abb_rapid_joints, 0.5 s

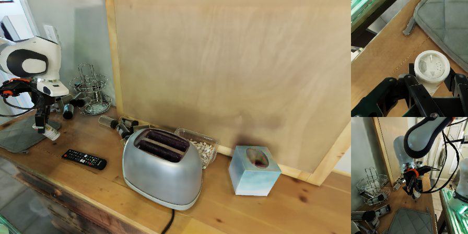R joints 9 -9 8 -145 15 118 50, 339 152 85, -31 12 -94, 64 76 -11, 41. Camera 86 -562 548, 74 35 -57, 46 -89 5
MoveAbsJ [8.7,-8.7,8.2,-144.6,15.0,117.6,49.9], vmax, fine, tool0;
g_MoveTo 41.2;

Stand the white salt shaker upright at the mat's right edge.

MoveAbsJ [6.9,3.6,2.8,-135.1,24.0,101.9,28.8], vmax, fine, tool0;
g_MoveTo 1.1;
